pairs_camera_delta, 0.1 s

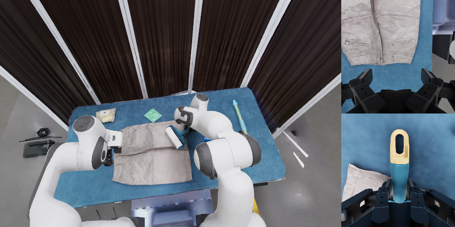R 111 108 1250, -18 60 78, 53 73 -44, 27. L -280 191 899, 2 49 87, 5 87 -49, 85. Camera 1181, -2 -50 -87

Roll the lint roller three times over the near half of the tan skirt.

R: position x=-2 y=-19 z=-40 rotation rx=+3.8 ry=+5.9 rz=-3.0 grip=-27
